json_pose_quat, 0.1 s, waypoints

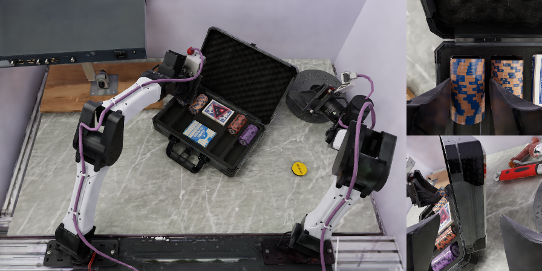R 448 -341 160, 82 57 -2, 42 -63 -66, 74. L 519 12 72, 56 -43 -70, -60 -80 2, 46. Camera -180 -10 958, 51 -3 -86, -1 -100 2
{"right": {"position": [0.448, -0.341, 0.160], "rotation": [0.430, -0.712, 0.042, -0.553], "gripper": 0.074}, "left": {"position": [0.519, 0.012, 0.072], "rotation": [0.128, 0.878, -0.286, 0.362], "gripper": 0.046}}

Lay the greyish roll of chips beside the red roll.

{"right": {"position": [0.485, -0.316, 0.155], "rotation": [0.426, -0.713, 0.036, -0.556]}, "left": {"position": [0.497, 0.032, 0.079], "rotation": [0.120, 0.883, -0.282, 0.356], "gripper": 0.053}}
